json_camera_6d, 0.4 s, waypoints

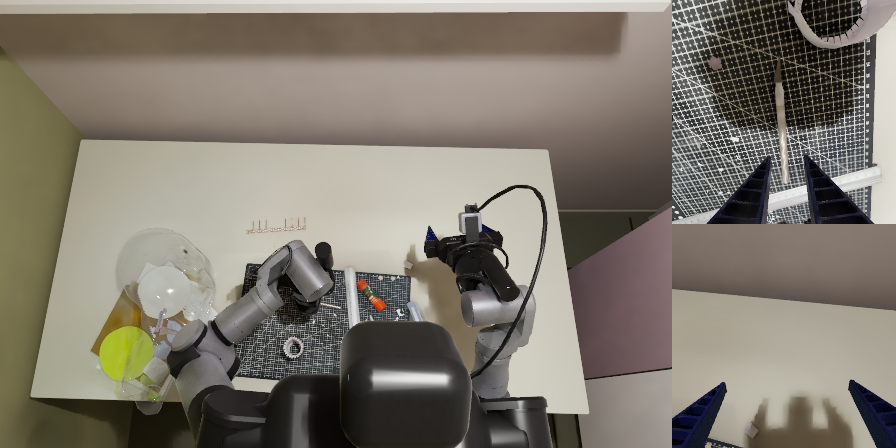R 268 4 1177, -13 -57 81, 99 -14 6, 103. L -51 190 1320, 1 33 94, 24 -92 32, 29. Camera 1354, -1 -34 -94
{"right": {"position": [0.268, 0.004, 1.177], "rotation": [-0.077, -0.809, -0.582, 0.989, -0.138, 0.061], "gripper": 0.103}, "left": {"position": [-0.051, 0.190, 1.320], "rotation": [-0.972, -0.219, 0.090, 0.236, -0.917, 0.322], "gripper": 0.029}}

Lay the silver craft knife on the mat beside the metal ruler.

{"right": {"position": [0.268, 0.004, 1.177], "rotation": [-0.077, -0.809, -0.582, 0.989, -0.138, 0.061], "gripper": 0.103}, "left": {"position": [-0.045, 0.200, 1.326], "rotation": [-0.978, -0.192, 0.086, 0.209, -0.918, 0.338], "gripper": 0.028}}
